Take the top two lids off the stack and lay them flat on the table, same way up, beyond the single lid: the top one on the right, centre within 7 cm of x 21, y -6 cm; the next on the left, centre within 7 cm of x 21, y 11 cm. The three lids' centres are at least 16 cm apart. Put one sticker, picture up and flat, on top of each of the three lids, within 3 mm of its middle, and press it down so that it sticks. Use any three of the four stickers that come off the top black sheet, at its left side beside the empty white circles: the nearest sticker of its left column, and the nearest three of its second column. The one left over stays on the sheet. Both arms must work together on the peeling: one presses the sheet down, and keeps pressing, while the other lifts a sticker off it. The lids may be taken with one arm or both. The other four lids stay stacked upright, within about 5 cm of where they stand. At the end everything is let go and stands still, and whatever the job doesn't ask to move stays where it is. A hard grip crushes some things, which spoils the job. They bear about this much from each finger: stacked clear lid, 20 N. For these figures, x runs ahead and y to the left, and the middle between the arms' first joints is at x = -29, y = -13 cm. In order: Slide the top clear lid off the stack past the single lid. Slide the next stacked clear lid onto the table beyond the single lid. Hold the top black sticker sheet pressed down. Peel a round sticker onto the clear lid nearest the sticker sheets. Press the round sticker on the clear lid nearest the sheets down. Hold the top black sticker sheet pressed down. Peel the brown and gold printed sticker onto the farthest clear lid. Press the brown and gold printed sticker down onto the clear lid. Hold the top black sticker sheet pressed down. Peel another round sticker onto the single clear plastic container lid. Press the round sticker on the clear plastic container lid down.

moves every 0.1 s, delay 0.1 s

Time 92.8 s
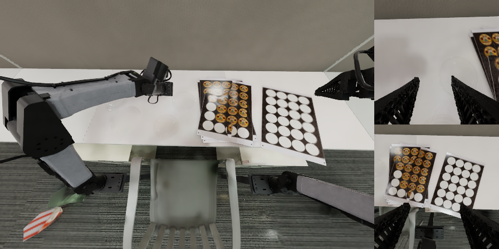C566 R613565303501588548600498500094 L469615355513576564599491491060

L423499492495500488494
L428506493496501486491
L432502497499502484493
L434492501503503483491
L435485502504503483494
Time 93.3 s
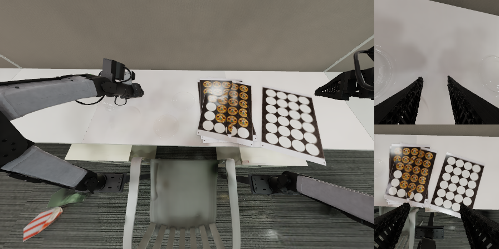C566 R613565303501588548600498500094 L429622352512582555598481506046

L436476502505504483491
L436469502505504483493
L436465500504505483491
L436461500503505484494
L439470501502505484492
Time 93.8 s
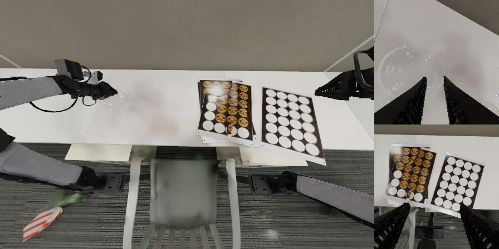C566 R613565303501588548600498500094 L393619353519580558592466517032

L443490498499506484494
L461518492496507484494
L475531491496507485500
L497533494498508488500
L508528500501508491500
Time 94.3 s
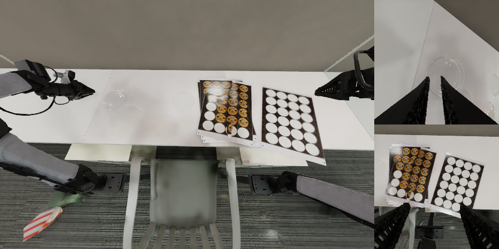C566 R613565303501588548600498500094 L366621352525578557587456523023

L512513504504508494500
L511504504505507495500
L511499504504506495500
L511499503504505495500
L511499502503505494500
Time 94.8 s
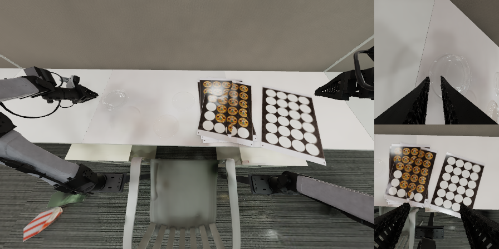C566 R613565303501588548600498500094 L365627353527578556587455521023

L511499501503505494500
L510500501502505495500
L508500500501504496500
L505499500501502497500
L503498500
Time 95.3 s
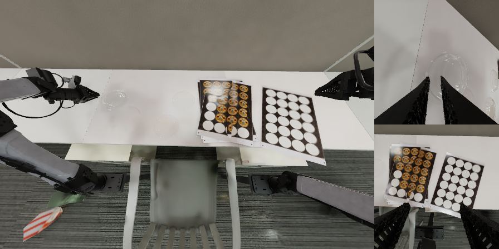C566 R613565303501588548600498500094 L368627353532575557585451516023

L502498500
L501499499
L499500499
hold
L503503500
L507506501
L506509500
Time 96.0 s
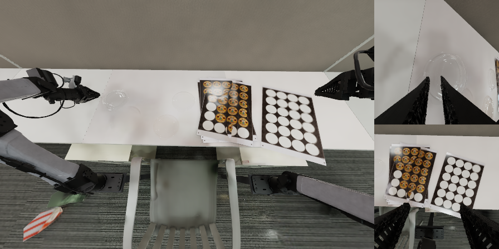C566 R613565303501588548600498500094 L369627353534575557585449515023

L504508501
L501506503
L499506504
L500506503
L500508502
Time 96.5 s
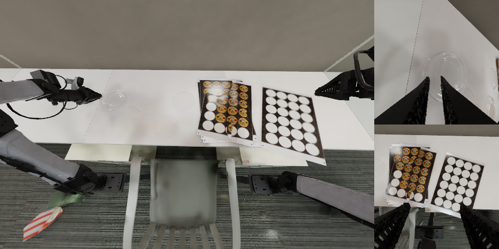C566 R613565303501588548600498500094 L370629353534574557585450514023

L500507501
L500506501
L501505501
L500505501
L501505501
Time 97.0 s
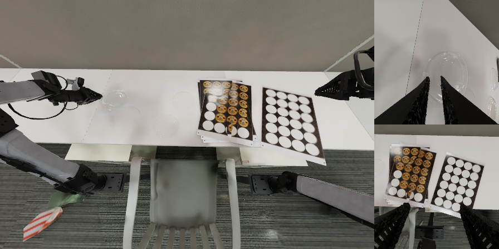C566 R613565303501588548600498500094 L370630353534574557585450514023

L500504501
L500503501
hold
hold
hold
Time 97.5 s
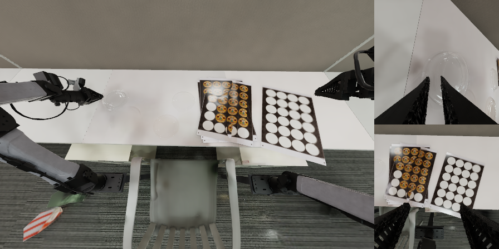C566 R613565303501588548600498500094 L370630353535574557585449515023

hold
hold
L521500503499505500500
L543500506499510498500
L557500508499514498500
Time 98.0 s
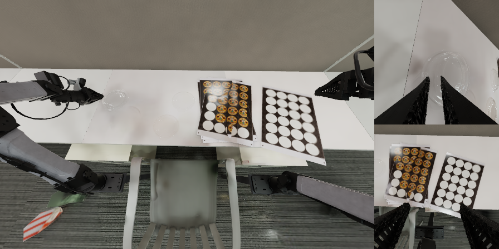C566 R613565303501588548600498500094 L373631354535575557585449514023

L560500507499515499500
L550500504499512499500
L542501502499510500500
L537501502499509501500
L536501503500509503500
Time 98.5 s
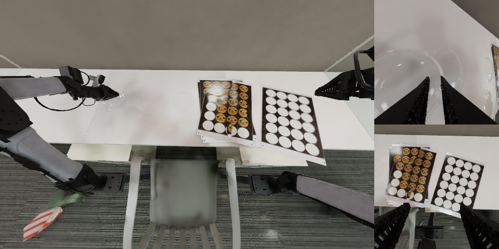C566 R613565303501588548600498500094 L395631357545575549586449498023

L537501503501509504500
L536501505502509505500
L535500505503508506500
L534500506504508506500
L526494507504504506500
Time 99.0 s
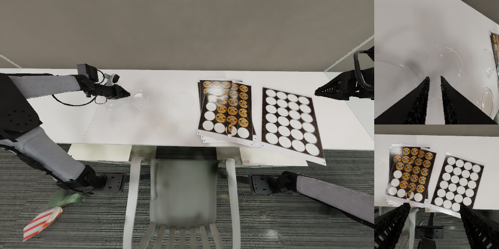C566 R613565303501588548600498500094 L412632358548577543587453486023

L518488507503500506500
L511489510505494514521
L508488513508488521521
L508486516511485527531
L507482517514483530520
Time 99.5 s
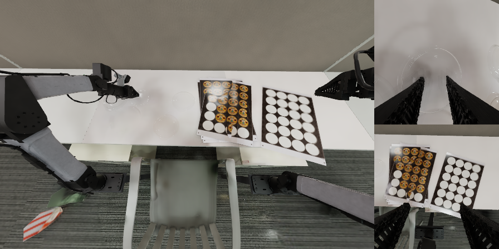C566 R613565303501588548600498500094 L422634359536582544593467485048

L497480514512486522510
L488480511509488514500
L482478510507491507500
L482477509507493504500
L486477508507495502500
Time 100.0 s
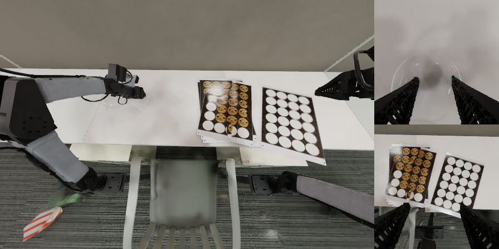C566 R613565303501588548600498500094 L427635361514585551599489491063

L489477508507496501500
L491478507506497500500
L496481506505498500500
L499489504
L501497502
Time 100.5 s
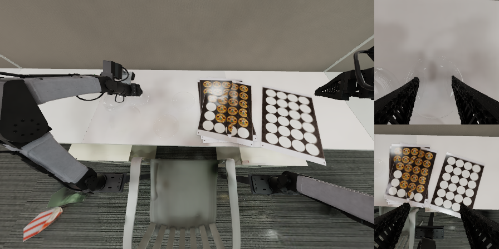C566 R613565303501588548600498500094 L424630363511582556599491495063

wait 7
L494503497500497500500
L487505493500493500500
L480508488500489500500
L473510484499486500500
L474509487500487500500
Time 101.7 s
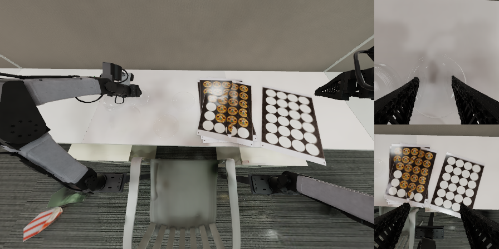C566 R613565303501588548600498500094 L422631362509582556600490499063

L479507492502489500500
L487508496502493500500
L492509497502496501500
L494509499502497501500
L495511498
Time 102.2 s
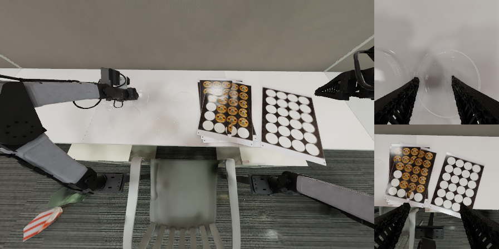C566 R613565303501588548600498500094 L416635359502582557599490510063

L495514497
L496517496
L496517495
L496518493497499501500
L496518493497499501500
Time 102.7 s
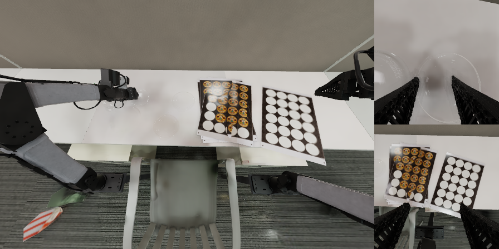C566 R613565303501588548600498500094 L416635360502580560599490511063

L496519492496499501500
L496518492496499501500
L496518492496499501500
L496517493496500501500
L497514494496500501500
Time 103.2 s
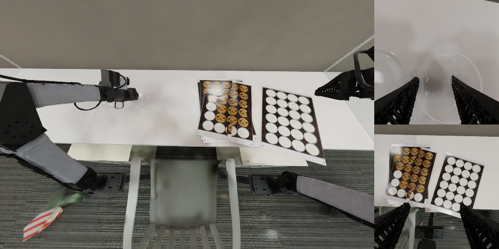C566 R613565303501588548600498500094 L416636360502580560599490511063

L497514493496500501500
L499512493496500500500
L499512492495500500500
L499512492495500500500
L499512492495500500500
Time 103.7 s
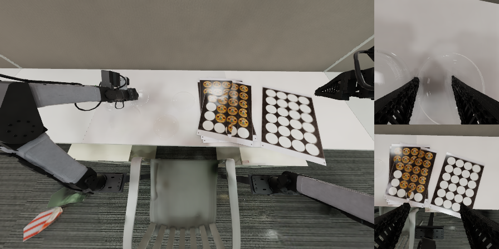C566 R613565303501588548600498500094 L415636360501579561599490512063

L506511493495500500500
L514511493495500500500
L528511495495500500500
L539511496495500500500
L552510497495502499500
L560511495494503498500
L553511492493502497500
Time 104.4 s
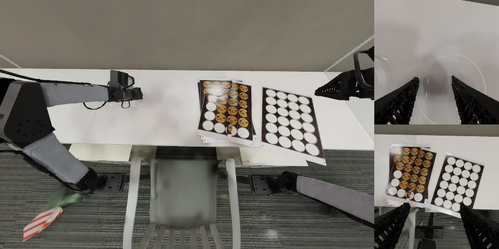C566 R613565303501588548600498500094 L424637362497578563599493513063

L544511491492501497500
L527507489492500497500
L517503488492500498500
L512497487492501498500
L511490489492502498500
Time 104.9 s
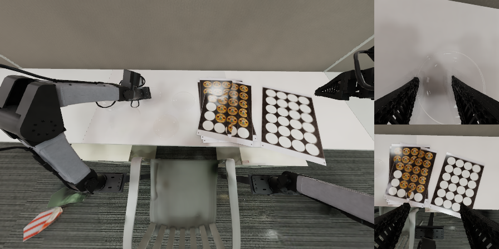C566 R613565303501588548600498500094 L434637363498578563599492514063

L511480489493503498500
L511471490494503498500
L512471493497503498500
L513470496499503497500
L514470499502503496500
